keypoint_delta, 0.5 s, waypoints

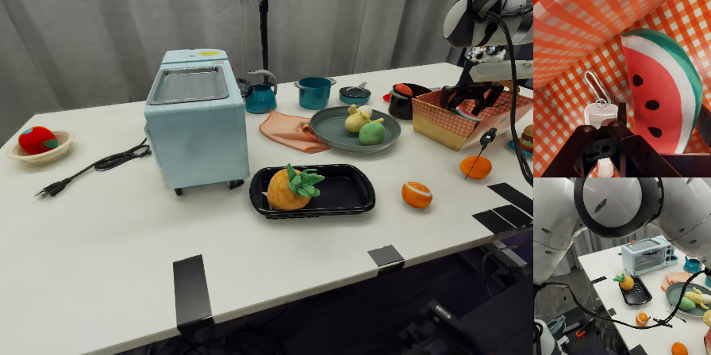R 552 355 705, 7 100 2, -99 7 11, 64. Camera 388, -2 62 79, 100 3 0

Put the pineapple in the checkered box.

R486421491496499501505499499
